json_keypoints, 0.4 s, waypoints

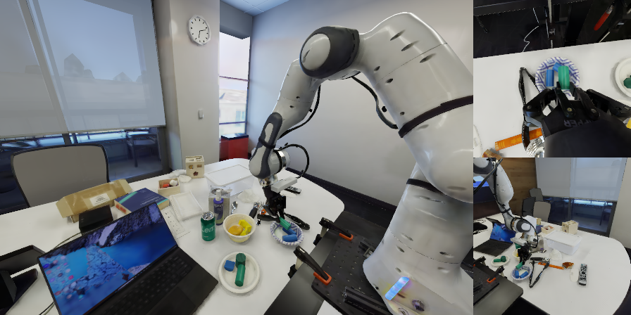R 382 -90 94, -47 0 -88, 11 99 -6, 29. Camera 87 492 612, 67 -65 -34, -69 -73 3
{"arm": {"points": [439.2, -89.6, 199.6, 379.6, -114.0, 95.5, 385.0, -65.5, 92.5]}}

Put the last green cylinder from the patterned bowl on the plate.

{"arm": {"points": [420.2, 2.9, 192.7, 360.8, 27.2, 90.8, 371.9, 44.2, 90.5]}}
